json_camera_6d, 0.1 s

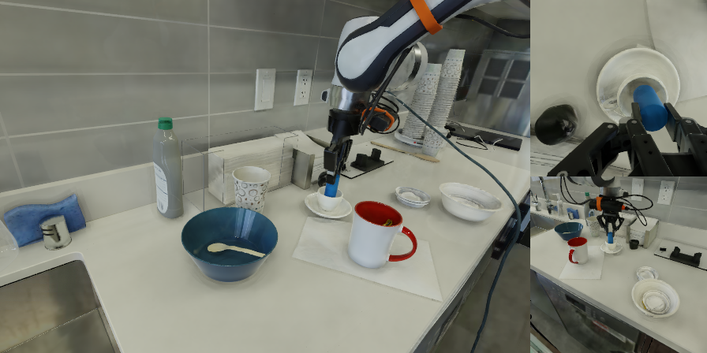R 169 1 708, -8 91 41, -53 30 -79, 29. Camera 393, 8 -90 -43
{"arm": {"position": [0.169, 0.001, 0.708], "rotation": [0.843, 0.283, -0.458, -0.532, 0.305, -0.790], "gripper": 0.029}}

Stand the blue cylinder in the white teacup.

{"arm": {"position": [0.169, 0.014, 0.715], "rotation": [0.833, 0.294, -0.469, -0.548, 0.322, -0.772], "gripper": 0.000}}
